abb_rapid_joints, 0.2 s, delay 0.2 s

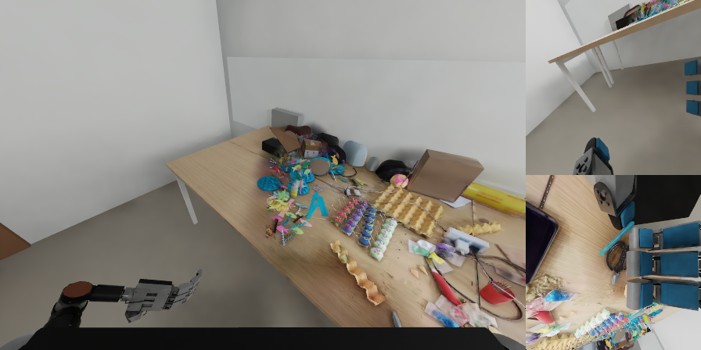R joints 102 -6 -16 102 -154 -69 -52, 127 -433 53, 56 -20 -81, -69 -66 -31, 0, tips -98 -74 130, -83 -86 116, -52 -90 96, -27 -106 92. L joints -80 -76 -121 74 -68 -101 8, 457 433 -93, 88 28 -37, 28 -96 -5, 144, tips -104 36 147, -157 205 127, -127 221 126, -95 235 127. Torso joints 505. Base. Camera 123 1 729, 81 0 -58, 0 -100 0
T_ROB_R: MoveAbsJ [102.4,-6.3,-16.1,102.0,-154.4,-69.5,-51.8], vmax, fine, tool0;
T_ROB_R: g_MoveTo 0.0;
T_ROB_R: Set_thumb [-98.2,-73.8,129.6];
T_ROB_R: Set_index [-82.6,-85.9,115.8];
T_ROB_R: Set_middle [-51.7,-90.3,96.1];
T_ROB_R: Set_ring [-27.3,-105.8,92.1];
T_ROB_L: MoveAbsJ [-79.9,-76.0,-121.3,73.8,-67.9,-100.5,8.1], vmax, fine, tool0;
T_ROB_L: g_MoveTo 144.5;
T_ROB_L: Set_thumb [-104.1,35.6,147.1];
T_ROB_L: Set_index [-156.9,204.7,127.0];
T_ROB_L: Set_middle [-126.6,221.2,126.2];
T_ROB_L: Set_ring [-94.5,234.5,126.8];
Set_torso [504.7];
Set_base [0.0,0.0,0.0];

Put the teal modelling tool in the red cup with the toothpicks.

T_ROB_R: MoveAbsJ [102.5,-6.6,-16.1,101.4,-152.0,-70.6,-50.5], vmax, fine, tool0;
T_ROB_R: Set_index [-82.9,-86.4,116.3];
T_ROB_L: Set_thumb [-104.5,35.6,147.1];
